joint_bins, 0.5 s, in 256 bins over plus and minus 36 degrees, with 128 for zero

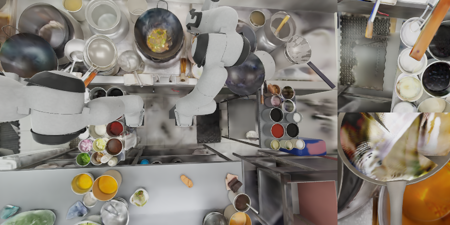R joints 0 21 -7 -114 4 138 36, 612 -303 239, 5 0 -100, -2 -100 0, 11. L joints 8 -14 69 -122 25 113 102, 63 748 401, -17 3 -98, 12 -99 -5, 25. Camera -89 -3 1053, 7 -8 -99, 0 -100 8

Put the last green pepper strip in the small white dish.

128 128 128 128 128 128 128 0 131 131 126 128 126 128 130 83
